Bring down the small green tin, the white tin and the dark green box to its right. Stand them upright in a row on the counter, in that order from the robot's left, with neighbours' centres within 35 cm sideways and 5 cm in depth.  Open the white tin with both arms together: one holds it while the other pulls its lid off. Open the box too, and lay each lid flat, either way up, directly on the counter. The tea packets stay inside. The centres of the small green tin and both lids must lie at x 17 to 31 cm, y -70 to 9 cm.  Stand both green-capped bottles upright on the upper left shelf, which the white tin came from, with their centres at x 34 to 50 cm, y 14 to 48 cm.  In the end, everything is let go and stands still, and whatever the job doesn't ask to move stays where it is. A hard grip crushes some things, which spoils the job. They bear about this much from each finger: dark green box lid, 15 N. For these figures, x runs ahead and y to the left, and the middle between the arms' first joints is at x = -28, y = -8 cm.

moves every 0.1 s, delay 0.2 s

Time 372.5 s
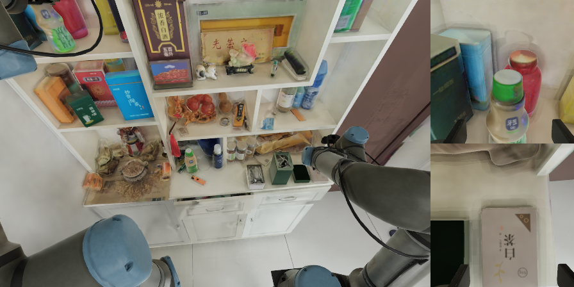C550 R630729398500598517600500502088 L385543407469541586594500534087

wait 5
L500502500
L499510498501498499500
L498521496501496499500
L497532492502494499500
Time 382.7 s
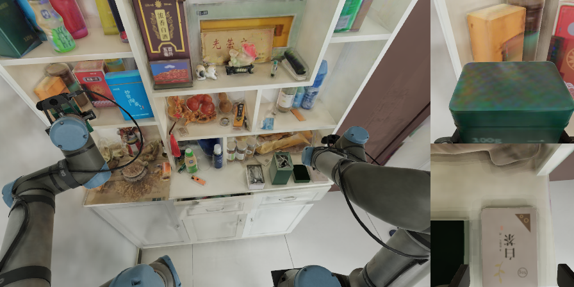C550 R630729398500598517600500502088 L370628390446547569579500562080

hold
L508506500
L530521498501503500490
L559541493501505500490
L582556483502507501490
L592563470502507501490
L590564457503508501490
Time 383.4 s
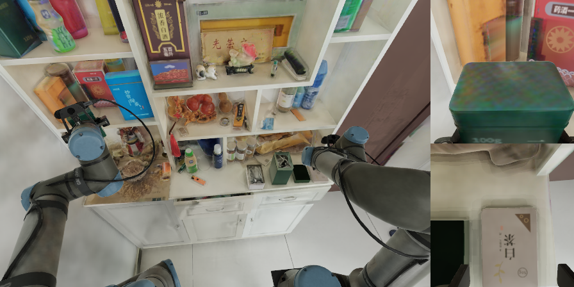C550 R630729398500598517600500502088 L388640388449546573582500557080

L578557451503508501490
L560545454503506501490
L536528467502504501490
L515513484
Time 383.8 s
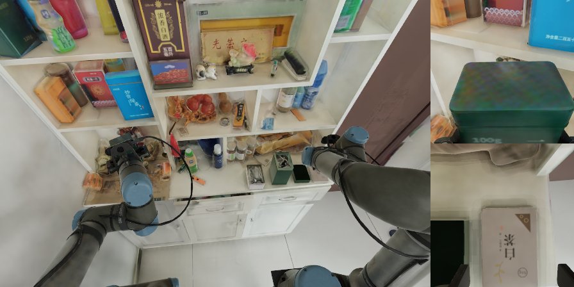C550 R630729398500598517600500502088 L418662372456542579587499549080

L503504496
hold
hold
hold
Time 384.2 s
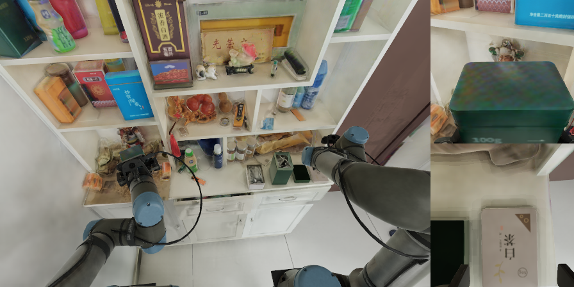C550 R630729398500598517600500502088 L422665369457541580588499548080

hold
L503502502
L512504509499503500490
L525508521499506499490
L540513531499509499490
L554521538499511499490
L567528540499513500490
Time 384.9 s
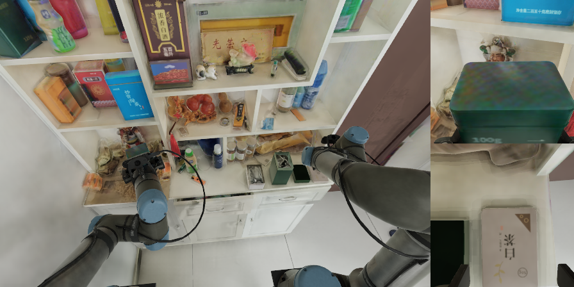C550 R630729398500598517600500502088 L429667375462542582591499542080

L579537539498514500490
L589546534498515500490
L596555527498515500490
L598562517498516500490
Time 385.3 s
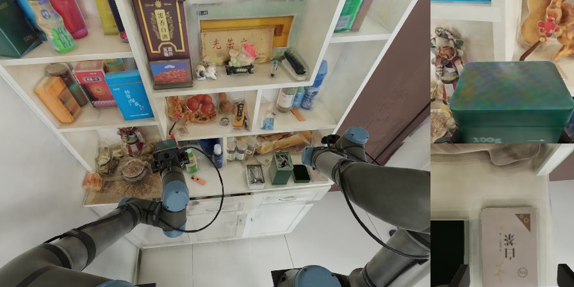C550 R630729398500598517600500502088 L457680390477544587597499526080

L597566506498515500490
L590566496498514501490
L580563490499512501490
L565555486499510501490
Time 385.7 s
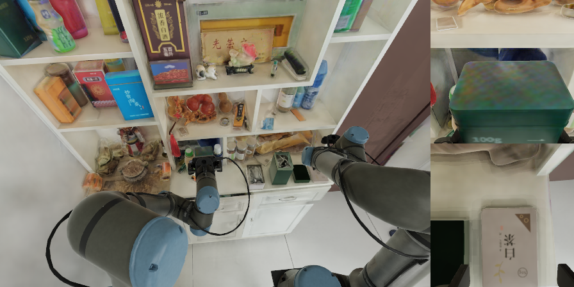C550 R630729398500598517600500502088 L488700394493546589600500508080

L549543486499508500490
L530527489499505500490
L513512495
L503503499
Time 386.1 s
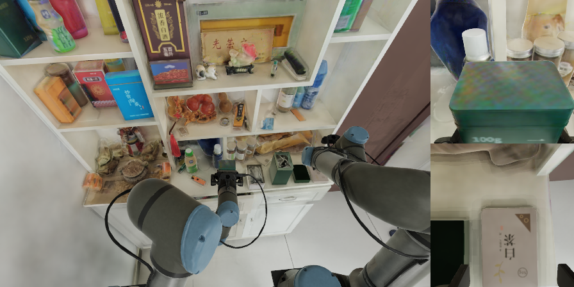C550 R630729398500598517600500502088 L511719390503547588600501496080

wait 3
L500504500
L500508500
L500512500
L500513500
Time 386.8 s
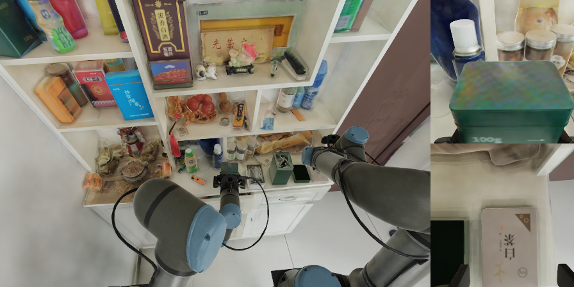C550 R630729398500598517600500502088 L513722389504547588600500495080

L500512500
L500511500
L500508500
L500506500
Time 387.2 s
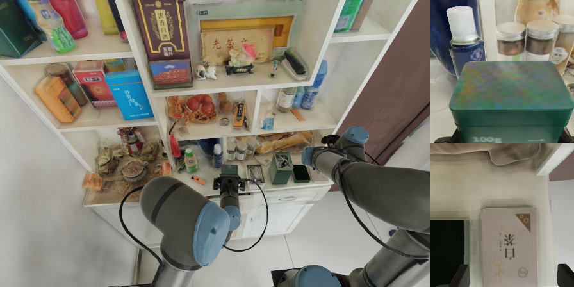C550 R630729398500598517600500502088 L513726389504547588600500495080

L500505500
L500505500
L500503500
hold
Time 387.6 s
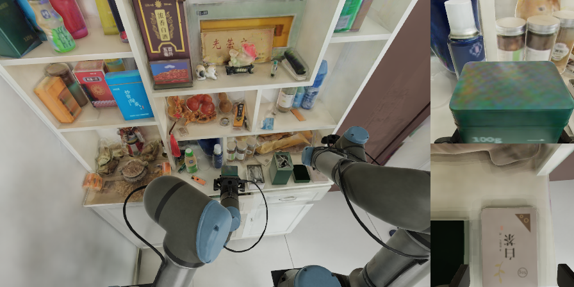C550 R630729398500598517600500502088 L513728389504547588600500495080

L500500500500500500514
L500500500500500500508
L500500500500500500508
L500500500500500500506
